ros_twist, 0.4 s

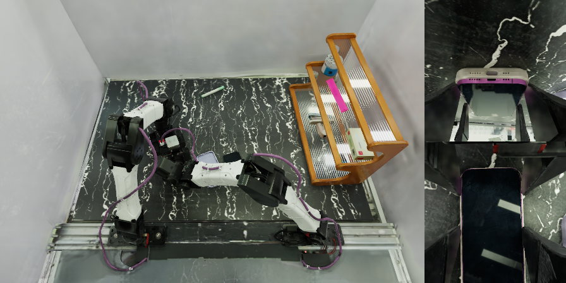R 263 185 32, 75 27 -61, 35 -94 1, 71. L 318 206 17, -16 -5 -99, 37 -93 -1, 75. Camera -183 15 958, 51 3 -86, 0 -100 -3

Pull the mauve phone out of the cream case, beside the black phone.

right_twist: {linear: {x: -0.011, y: -0.002, z: 0.099}, angular: {x: 0.16, y: -0.05, z: 0.02}}
right_gripper: {position: 0.058}
left_twist: {linear: {x: -0.003, y: 0.000, z: 0.000}, angular: {x: 0.00, y: 0.00, z: 0.00}}
left_gripper: {position: 0.066}
